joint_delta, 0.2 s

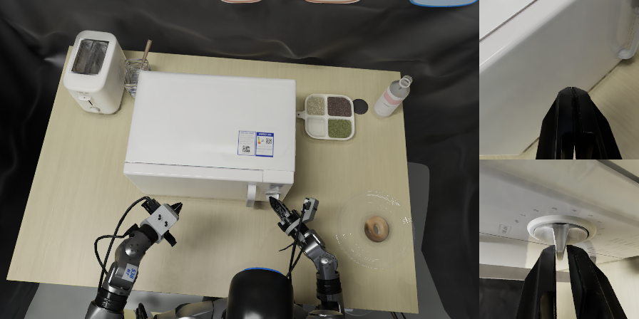R joints -14 -14 2 -18 91 36 -17, 308 -33 132, 74 64 -20, 11 -41 -91, 9. L joints 60 81 78 -35 -72 27 -24, 248 210 233, 73 -46 -50, -63 -74 -24, 0. Camera 76 56 1138, 32 1 -95, 8 -100 1

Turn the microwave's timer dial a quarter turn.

R487502473648601545658491
